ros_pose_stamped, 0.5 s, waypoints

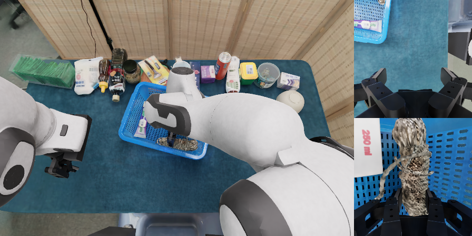R 456 16 35, -42 8 -91, -89 15 42, 34. L 329 250 314, 0 1 -100, -100 0 0, 85. Camera 231 -21 843, 37 3 -93, 7 -100 0
right_pose: {position: {x: 0.4557, y: 0.0164, z: 0.0354}, orientation: {x: 0.629, y: -0.747, z: -0.168, w: 0.136}}
right_gripper: {position: 0.0339}
left_pose: {position: {x: 0.3290, y: 0.2503, z: 0.3144}, orientation: {x: -0.708, y: 0.707, z: 0.002, w: 0.001}}
left_gripper: {position: 0.0849}

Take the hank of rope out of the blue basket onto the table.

right_pose: {position: {x: 0.4576, y: 0.0103, z: 0.1663}, orientation: {x: 0.636, y: -0.743, z: -0.160, w: 0.133}}
right_gripper: {position: 0.0003}
